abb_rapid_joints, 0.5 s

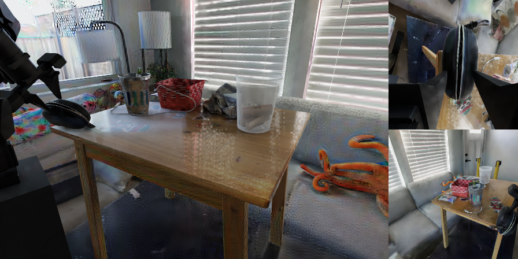R joints 70 67 35 -34 20 -50, 143 212 74, 45 24 -86, 78 36 51, 40. Camera 39 -481 229, 61 70 -37, 75 -66 -1
MoveAbsJ [69.8,67.1,34.7,-33.7,20.2,-50.1], vmax, fine, tool0;
g_MoveTo 40.1;

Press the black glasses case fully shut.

MoveAbsJ [69.9,67.2,34.7,-34.1,20.2,-49.9], vmax, fine, tool0;
g_MoveTo 53.2;
